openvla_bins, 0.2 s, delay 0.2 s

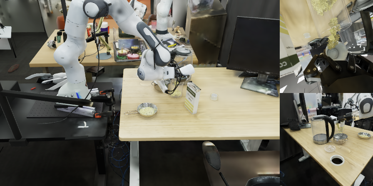R 282 -131 1471, 81 -8 58, -44 -75 50, 72. Camera 899, 0 -82 -57

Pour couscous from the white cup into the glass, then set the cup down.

128 128 128 127 127 129 93
